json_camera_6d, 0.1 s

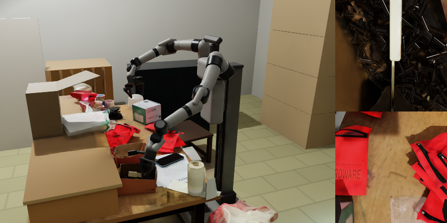R -208 -110 2083, 32 95 -6, -76 22 -61, 89. L -114 314 1492, -28 96 3, 27 5 96, 3. Camera 880, 0 -94 -34
{"right": {"position": [-0.208, -0.110, 2.083], "rotation": [0.560, -0.240, -0.793, -0.765, 0.217, -0.606], "gripper": 0.089}, "left": {"position": [-0.114, 0.314, 1.492], "rotation": [-0.920, -0.280, 0.275, 0.272, 0.049, 0.961], "gripper": 0.003}}

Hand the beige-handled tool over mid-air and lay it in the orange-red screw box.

{"right": {"position": [-0.208, -0.110, 2.084], "rotation": [0.560, -0.240, -0.793, -0.765, 0.217, -0.606], "gripper": 0.090}, "left": {"position": [-0.114, 0.322, 1.496], "rotation": [-0.919, -0.281, 0.276, 0.275, 0.043, 0.961], "gripper": 0.000}}
